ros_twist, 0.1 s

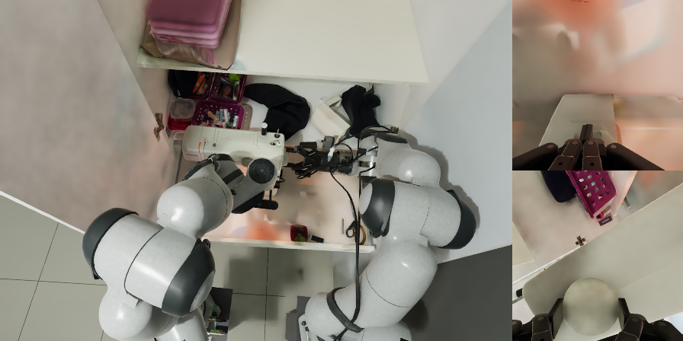R 522 -46 203, 2 100 0, -47 1 -88, 62. L 441 33 115, 27 -1 -96, 2 100 -1, 0. Camera 7 35 1168, 42 2 -91, 9 -100 2

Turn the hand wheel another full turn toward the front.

right_twist: {linear: {x: 0.000, y: 0.000, z: 0.000}, angular: {x: 0.00, y: -1.41, z: 0.00}}
right_gripper: {position: 0.050}
left_twist: {linear: {x: 0.000, y: 0.000, z: 0.000}, angular: {x: 0.00, y: 0.00, z: 0.00}}
left_gripper: {position: 0.000}
